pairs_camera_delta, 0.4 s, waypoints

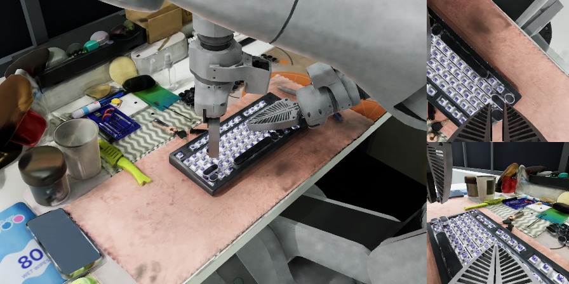R 90 -39 1073, -94 33 12, -14 -67 73, 0. L 1 12 935, -1 74 68, -3 67 -74, 16. Camera 723, 0 -75 -67

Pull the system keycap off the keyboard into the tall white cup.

R: position x=+2 y=+2 z=+3 rotation rx=-0.1 ry=+0.5 rz=-0.4 | L: position x=-155 y=-39 z=-5 rotation rx=+5.0 ry=+0.7 rz=+11.9 grip=-6
